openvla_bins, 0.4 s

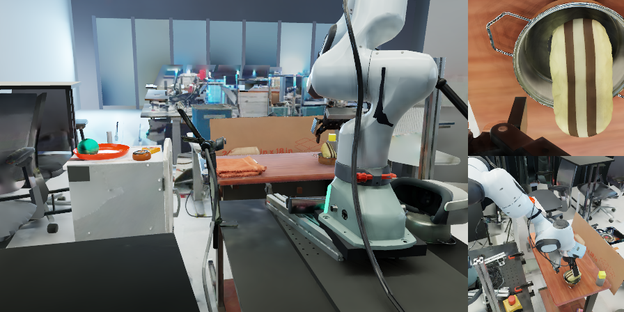R 385 -53 1428, -3 88 48, -100 1 -8, 87. Camera 374, 0 -97 -24

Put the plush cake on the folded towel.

127 140 132 128 128 128 255
